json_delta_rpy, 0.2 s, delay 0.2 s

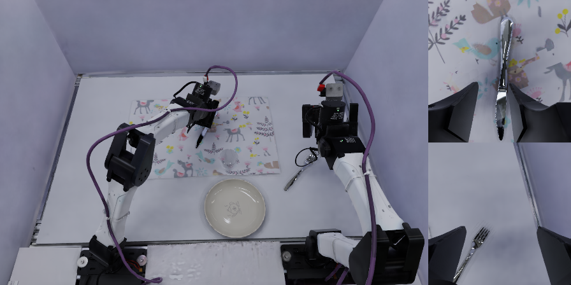R 342 -358 208, 78 -37 -50, -23 -92 31, 90. L 487 26 45, 59 -23 -78, -39 -92 -2, 42. Camera -164 11 949, 52 -2 -85, -3 -100 1

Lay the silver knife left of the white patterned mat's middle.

{"left": {"position": {"x": -0.3, "y": 0.5, "z": -0.3}, "rotation": {"roll": -0.1, "pitch": -0.2, "yaw": -0.1}}}
